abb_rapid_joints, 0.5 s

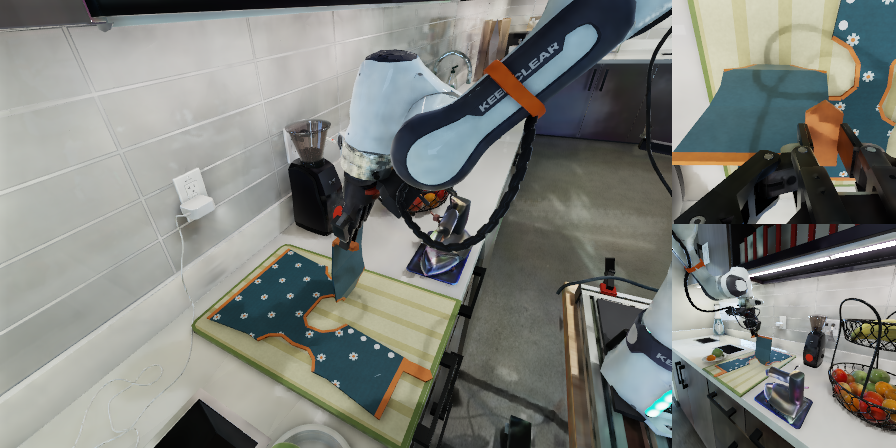R joints 1 -3 6 -135 -5 147 14, 554 67 218, 26 -1 -97, 6 100 0, 25. Camera 301 537 603, 43 -72 -54, -88 -47 -7
MoveAbsJ [1.3,-2.8,6.2,-135.5,-4.6,147.4,13.9], vmax, fine, tool0;
g_MoveTo 25.0;

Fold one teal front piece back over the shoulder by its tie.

MoveAbsJ [1.1,27.0,4.8,-99.6,-6.6,140.3,11.4], vmax, fine, tool0;
g_MoveTo 0.3;
